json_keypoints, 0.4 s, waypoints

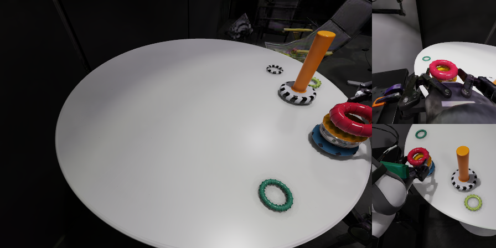R 375 59 96, 22 93 -28, 97 -24 -3, 87. Camera 282 515 359, 63 -28 -72, -42 -91 -1
{"arm": {"points": [347.8, -53.4, 130.1, 322.4, 71.4, 97.7, 426.6, 45.7, 94.8]}}

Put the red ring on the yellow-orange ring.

{"arm": {"points": [350.0, -57.4, 134.8, 335.0, 66.1, 105.5, 420.6, 45.0, 105.3]}}
